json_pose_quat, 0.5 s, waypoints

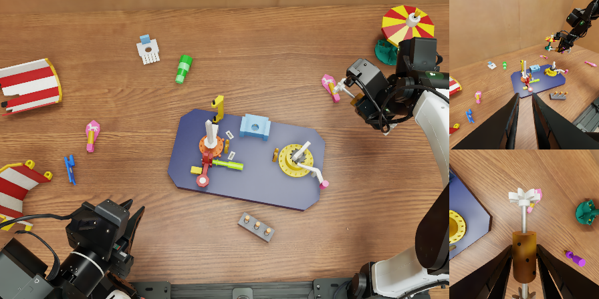R 393 -282 122, 34 9 -94, 65 -74 17, 36. L 142 181 282, 79 -46 -41, -50 -86 -1, 21. Camera 30 36 886, 33 -1 -94, -2 -100 0
{"right": {"position": [0.393, -0.282, 0.122], "rotation": [0.022, 0.916, 0.361, 0.175], "gripper": 0.036}, "left": {"position": [0.142, 0.181, 0.282], "rotation": [0.138, 0.811, -0.222, 0.524], "gripper": 0.021}}

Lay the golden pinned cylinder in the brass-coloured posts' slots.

{"right": {"position": [0.385, -0.170, 0.173], "rotation": [0.052, 0.848, 0.480, 0.217], "gripper": 0.000}, "left": {"gripper": 0.022}}
